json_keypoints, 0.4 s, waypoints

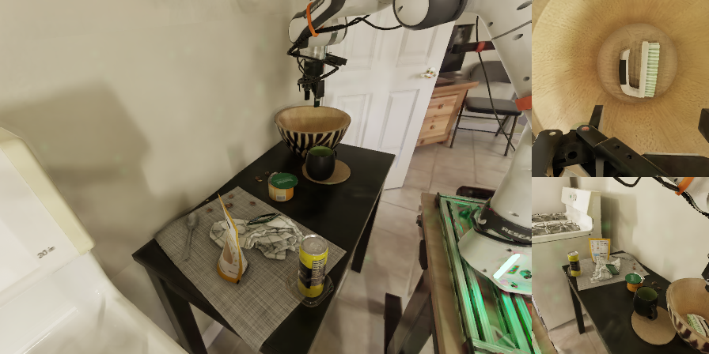R 569 -431 212, 2 -1 -100, -64 77 -2, 88. Camera 306 577 549, 36 -75 -55, -91 -40 -5
{"arm": {"points": [567.1, -429.5, 332.2, 603.5, -472.6, 213.3, 534.3, -389.6, 211.1]}}

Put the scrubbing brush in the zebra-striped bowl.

{"arm": {"points": [566.8, -430.4, 334.7, 601.3, -471.8, 214.6, 531.5, -388.8, 214.9]}}
